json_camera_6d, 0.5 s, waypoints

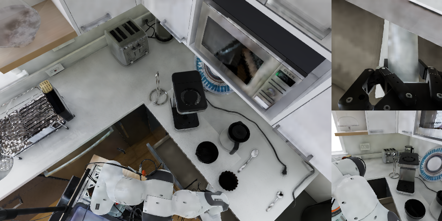R 303 572 1320, 18 -10 98, 92 38 -12, 57. Camera 1513, 0 -41 -91
{"arm": {"position": [0.303, 0.572, 1.320], "rotation": [0.361, -0.918, -0.161, 0.916, 0.382, -0.124], "gripper": 0.057}}

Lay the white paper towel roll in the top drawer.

{"arm": {"position": [0.291, 0.569, 1.328], "rotation": [0.379, -0.909, -0.174, 0.910, 0.400, -0.108], "gripper": 0.017}}
